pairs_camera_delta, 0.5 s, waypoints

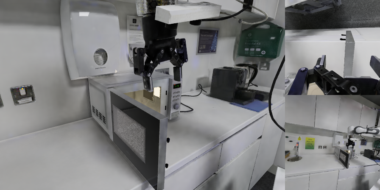R 55 -22 420, 13 92 37, -82 31 -47, 87. Camera 442, 0 -95 -30

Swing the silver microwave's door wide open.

done
